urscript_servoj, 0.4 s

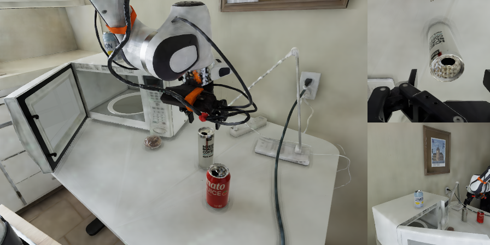R joints -46 8 26 -139 2 161 -20, 523 -178 178, 24 -1 -97, 5 100 0, 88. Camera 10 -386 504, 76 42 -49, 46 -89 -5
servoj([-0.8085, 0.1438, 0.4571, -2.4245, 0.0293, 2.8100, -0.3443])
rq_move(1)

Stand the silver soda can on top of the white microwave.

servoj([-0.7031, 0.3175, 0.3406, -2.3639, -0.1262, 2.9235, -0.2185])
rq_move(0)
